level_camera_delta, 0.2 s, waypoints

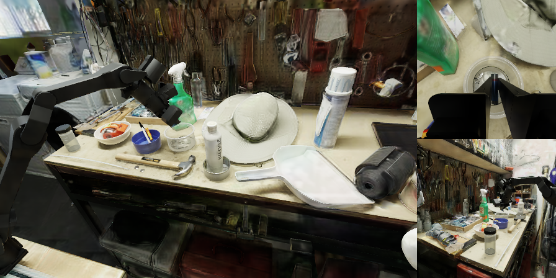R -145 346 646, 47 82 32, 60 -3 -80, 8. Camera 452, -4 56 83, 100 8 0

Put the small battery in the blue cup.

R483504500487481498494
